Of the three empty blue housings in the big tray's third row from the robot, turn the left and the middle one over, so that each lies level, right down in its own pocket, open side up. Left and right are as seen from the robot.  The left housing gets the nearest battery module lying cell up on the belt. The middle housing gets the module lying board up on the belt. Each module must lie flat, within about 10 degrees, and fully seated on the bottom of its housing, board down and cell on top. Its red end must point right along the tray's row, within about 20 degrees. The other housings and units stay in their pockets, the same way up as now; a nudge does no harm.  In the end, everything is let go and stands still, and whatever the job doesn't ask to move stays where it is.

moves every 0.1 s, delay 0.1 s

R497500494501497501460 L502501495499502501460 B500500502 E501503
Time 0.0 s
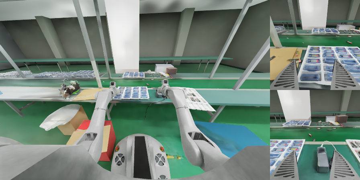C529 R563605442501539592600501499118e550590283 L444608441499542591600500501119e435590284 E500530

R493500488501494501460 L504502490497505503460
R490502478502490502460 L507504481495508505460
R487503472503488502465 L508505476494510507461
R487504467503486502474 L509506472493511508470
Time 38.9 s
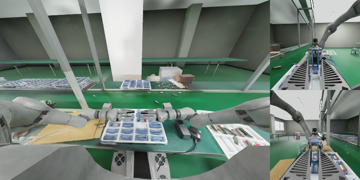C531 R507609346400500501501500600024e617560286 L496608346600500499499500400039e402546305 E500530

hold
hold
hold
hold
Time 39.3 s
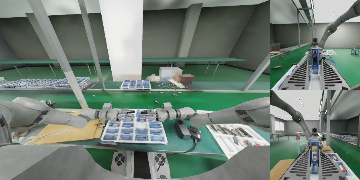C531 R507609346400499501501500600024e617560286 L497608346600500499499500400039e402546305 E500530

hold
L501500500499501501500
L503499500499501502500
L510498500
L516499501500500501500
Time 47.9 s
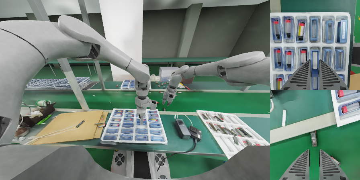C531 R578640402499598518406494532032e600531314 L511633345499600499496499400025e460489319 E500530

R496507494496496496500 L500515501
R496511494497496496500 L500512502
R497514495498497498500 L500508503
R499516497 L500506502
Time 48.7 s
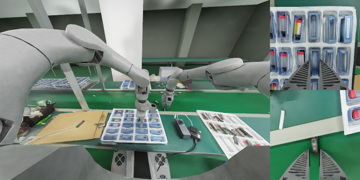C531 R577648399503599513404500527032e594536317 L510639345499600499495499400025e461493321 E500530

hold
hold
R500500501500500500468 L500500501501500500514
R500500501500500500468 L500500500500500500510
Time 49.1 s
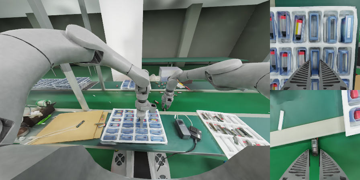C531 R577649399503599513404500527024e593537317 L510639346499600500495500400025e461493321 E500530

R500499500500500500483 L500500498500500500509
R499499499500500500483
R499500499500500500483
hold
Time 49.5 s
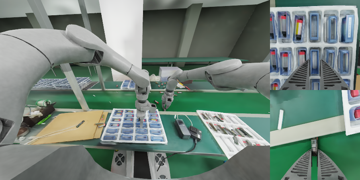C531 R577649400504599513404500527017e593537317 L510640346499600500495500400033e461493320 E500530

R499491499 L500491499
R499482499 L500483500
R494470497498502503490 L498476501500500495500
R489464494496503505490 L497473501500499491500
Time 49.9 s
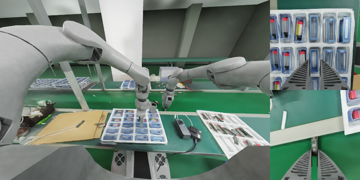C531 R578645399504599513404501528017e594535317 L510636345500600500495500400033e458490320 E500530

R479471487493505510490 L496477504500499485500
R475480485491508513490 L495483505500500482500e428499494
R475487483490509513490 L493485502500499480500e424507490
R474491481490509513490 L495486500499498480500
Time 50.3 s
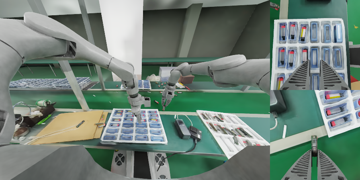C531 R570635394491600503408491537016e592535318 L508628345520598499495500400033e437487317 E500530

R474492481490509514490 L495486501499499480500
R475493481490509514490 L495485503500499480500
R476495480490509513490 L495484502500498480500
R476494480489509513490 L495484503500499480500
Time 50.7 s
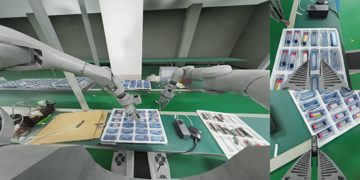C531 R559631386471595492417479551016e587543318 L506623345546589498495500400033e412493310 E500530

R477492481489510514490 L495485502500499480500e455531471
R476491481489509514490 L493486503500498480500e461533472
R478490482489509513490 L492488502500498480500
R477487486490509514490 L491489502500499481500
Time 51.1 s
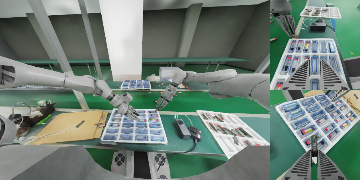C531 R549629377452586483429473565016e593546315 L504616345569572498496500400033e395503300 E500530

R477487486490509514490 L491489502499499481500
R477487485490509513490 L491490501499499481500
R477487485490510513490 L492490500499499481500
R477488484490510514490 L493489500500499481500
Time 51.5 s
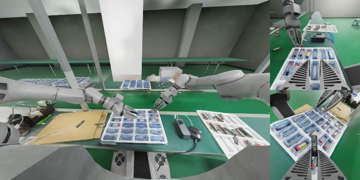C531 R539624371434573479444471578016e600546311 L502611346586550497497500400033e390514295 E500530

R477488484490510514490 L492490500500499481500
R476489483490510514490 L492490499499499481500
R476488483490510514490 L493492498499500482500
R477489483489510514490e517499485 L494494497499500483500
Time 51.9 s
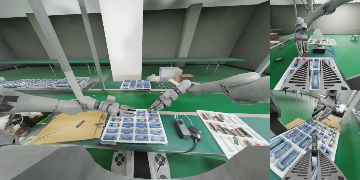C531 R529620364419555480460473588016e608546305 L498605347597525499498500400033e391525297 E500530

R477490483489510513490e516500485 L496497496499500487500
R476486485491510513490 L498499496500500490500
R476486485490511514490 L499499498500500495500
R478489483490510514490 L500502497
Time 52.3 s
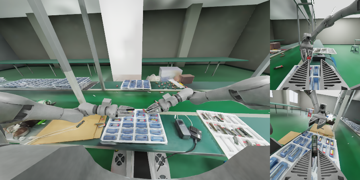C531 R519616356408536486478481596016e613547299 L496602347600507499499500400033e394535301 E500530

R487494490494506508490
R489494491494505507490
R486491492494506509490
R487493490494506509490
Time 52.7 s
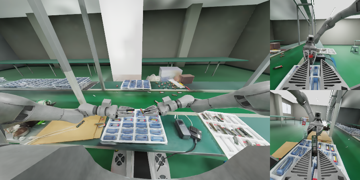C531 R513613352403523491489489599015e617549294 L496602346600507499499500400033e395536301 E500530

R492495495497504506490
R493495496497504504490
R493494497497504505490
R494495496497503505490
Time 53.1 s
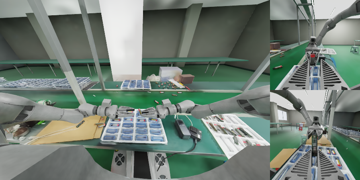C531 R509612348401515496495494600015e618551291 L496602346600507499499500400033e395536301 E500530

R494495498498503504490
R495494499498503503490
R495495498498502503490
R495496498498502504490
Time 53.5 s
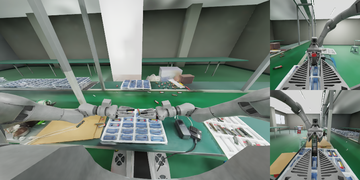C531 R507610347401510499498498600015e619552289 L496602346600507499499500400033e395536301 E500530

R496496499499503504490
R497496501
R499497502
R500498501
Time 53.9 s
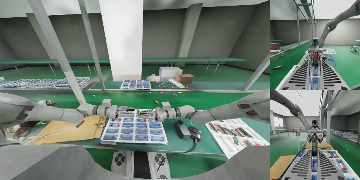C531 R505610346400507501501500600015e619553288 L496602346600507499499500400033e395536301 E500530

R500497502
R500497502
R500498502
R500498501
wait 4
L500500500500500498500
L501500500500500497500
L502499501500499495500
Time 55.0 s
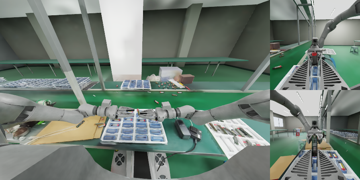C531 R505610346400506501501499600015e619553288 L496603346600506498499499400033e395537301 E500530

L501499501500499493500
L501501500500498492500
L502503499500498491500
L503503498500498491500
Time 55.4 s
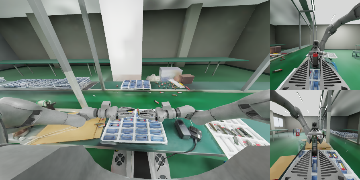C531 R505610346400506501501499600015e619553288 L496602347600496501501499400033e398544302 E500530

L505504498500498492500
L509503498500499495500
L511502499
L510499502
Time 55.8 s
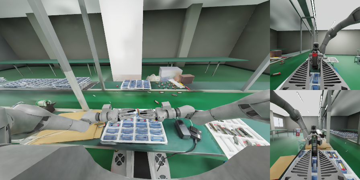C531 R505610346400506501501499600015e619553288 L499603346599488503502499400033e402551302 E500530

L507499500e498504496
L507499499e498504495
L505504498
L506502499
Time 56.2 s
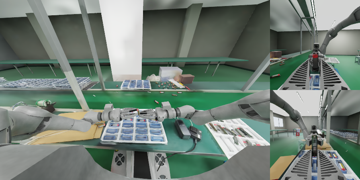C531 R505610346400506501501499600015e619553288 L502603346599487503502499400033e402552302 E500530

L504500500
L504500499
L505500500
L504500500
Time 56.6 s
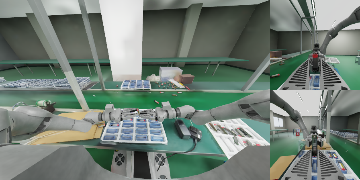C531 R505610346400506501501499600015e619553288 L503603347599487503503499400033e402552302 E500530

L502500499
L501500499500500500467
L501500499500500500467
L500501500500500500486
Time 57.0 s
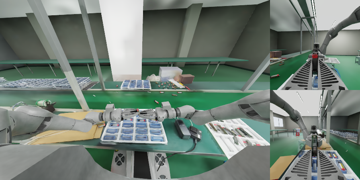C531 R505610346400506501501499600015e619553288 L504603346599487503503499400015e402553302 E500530

L500501500500500500486
L500501500500500500486
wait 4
R500500500499500500517
R500500500499500500517
R509500501500500500515 L500502500500500503490
R518500502 L501503500500500506490
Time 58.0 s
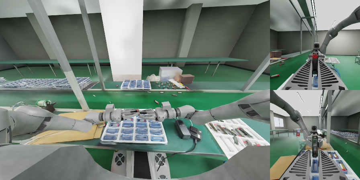C531 R506609346400506501501499600029e619553288 L504603346599488503502499400015e402551302 E500530

R528502509499503497500 L501502502500500510490
R533504515497506495500 L501502503500500512490
R524503513497505495500 L500498504501500508490
R518505519497508493500 L500499504501500510490
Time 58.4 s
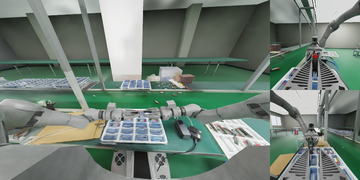C531 R515609349401510505505501600030e622550285 L505606346600502502502499400015e398543302 E500530

R518509527496511490500 L502505501500500515490
R515506522497509492500 L501500505501500512490
R515506523497509491500e509488487 L501499505501500512490
R518510527495511489500 L502504502501500516490e486472486
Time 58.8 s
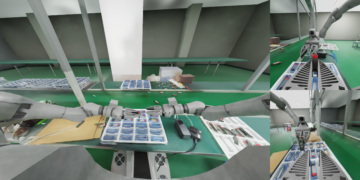C531 R521612358404521516517504598030e626544281 L506608345598519501501499400015e393532299 E500530

R516507522496509492500 L501500504501500512490e489479488
R515506521496509491500 L500501504501499512490
R518511526495512489500 L501506501500500515490
R514506522497509492500 L502501502500500511490
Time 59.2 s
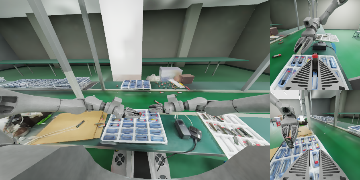C531 R527615368411535528532507594030e628539278 L507611346592539501501499400015e389523295 E500530

R515507521497508491500 L502501503501500512490
R518511526495511489500 L502506501501501516490
R514507520497509492500 L502502501501501512490
R514506520496509492500 L503502501501501512490
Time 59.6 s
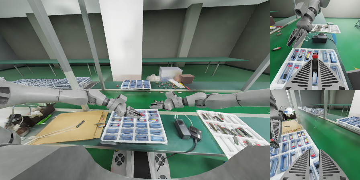C531 R533617378420547538546506589030e629535277 L508613346583555500501499400015e389516295 E500530

R518510526495511489500 L503505500501501516490
R514507521496508491500 L504502500501501512490
R513506521496509492500 L504501500500501512490
R517508527496512490500 L504504500500500515490
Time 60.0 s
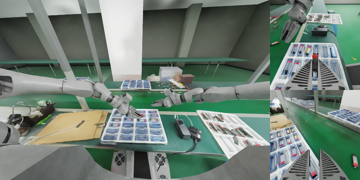C531 R540621387433559545558504582030e629531280 L508616346571570500500500400015e393509299 E500530

R512506520497508492500 L505502500501501512490
R511506520496508492500e492487519 L504503498500502513490
R518509527495511489500e488486526 L504505499500501516490
R514507520496508491500 L503503500500501512490
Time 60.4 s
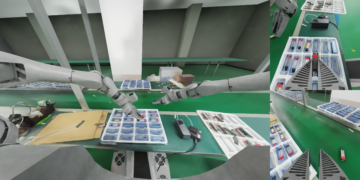C531 R545623398447569550569501572030e626527286 L509618346556583500500500400015e401501305 E500530

R513507520496508491500 L503504499500501512490
R519510526495511489500 L503506500500500516490
R514507521497508491500 L503504499500501513490
R513509520496509491500 L503505499500502513490
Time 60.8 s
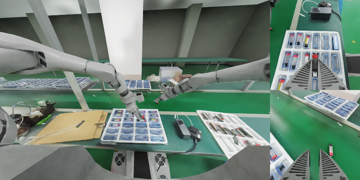C531 R551625408464577552578495562030e620523296 L510620346539592500499500400015e415494313 E500530

R518512524495512489500 L503506500500501515490
R513510518496508491500 L504504500501501512490
R513512517495508491500 L503505499500501513490
R517513522495511490500 L503506499500501515490
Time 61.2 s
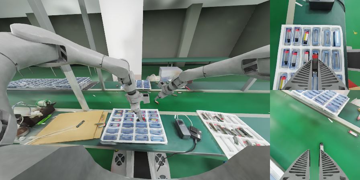C531 R557627417481583552585487551030e611522306 L510623346522598499499500400015e431490318 E500530

R513511518496508492500e471510521 L504504499500501512490e544498506
R509514512496506493500e475514516 L504507498500501511490
R512519509496506494500 L503509496499501511490
R508519506497505495500 L505509495499501510490
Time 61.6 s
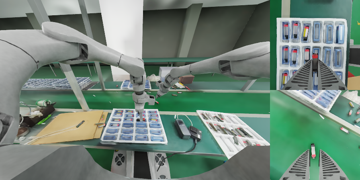C531 R563630426495586550589480542030e601525315 L510625347504600500498500400015e448489320 E500530

R505513502498503497500 L503506496500500507490e535496495
R502511499 L502508496499500503490e523495495
R501510497 L505507502
R501509497 L504508499
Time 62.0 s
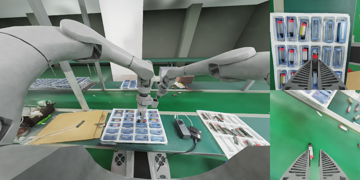C531 R564634427500587549589478539030e595528317 L511629346496600500498499400015e460489319 E500530

R501508498 L502508498
R501507499 L502508499500500501490e510500498
R501507499 L502508499e512499497
R502507499 L504506500
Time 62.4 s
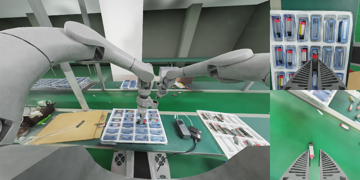C531 R564636427500588548589478539030e595529317 L510632346494600499498499400015e462491319 E500530

R502506499 L503504500
R502505499 L503502499
R502503499 L502501499
R503503499 L502501499
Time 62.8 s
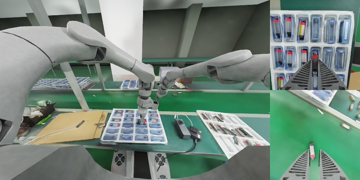C531 R564637427500588548589479539030e595530317 L511633346494600500497500400015e464491319 E500530

R503503499 L502501499
R503503499 L502501499
R502502499
R502502499
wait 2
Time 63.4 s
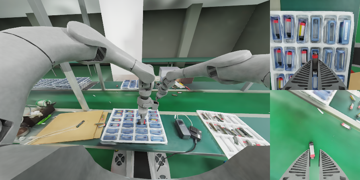C531 R564638427500588548589478539030e595530317 L511633346495600500497499400015e464491319 E500530

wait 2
L500502500
L500504501
L500505501
L500504501
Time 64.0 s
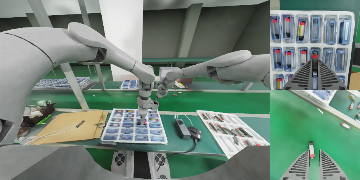C531 R564638427500588548589478539030e595530317 L511634346495600499498499400015e464492319 E500530

L499502502
L499501502
L500500502e504497498
L500500502e504497498
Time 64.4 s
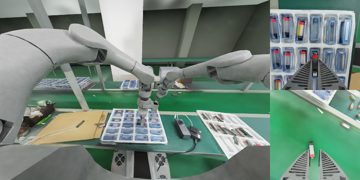C531 R564638427500588548589478539030e595530317 L511635346495600499498499400015e464492320 E500530

L501499502
L500501502
L500502501
L500503501
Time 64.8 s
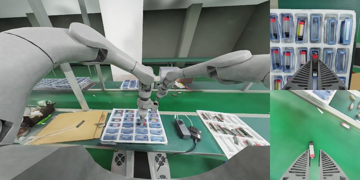C531 R564638427500588548589478539030e595530317 L511636346495600499498499400015e465492319 E500530

L500503501
L500503501
L500500500
L500500500
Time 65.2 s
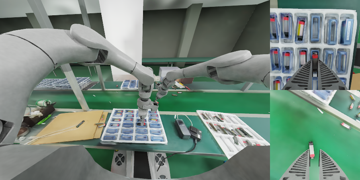C531 R564638427500588548589478539030e595530317 L511637346495600499498499400015e465493320 E500530

hold
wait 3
L500501500
hold
L499502500
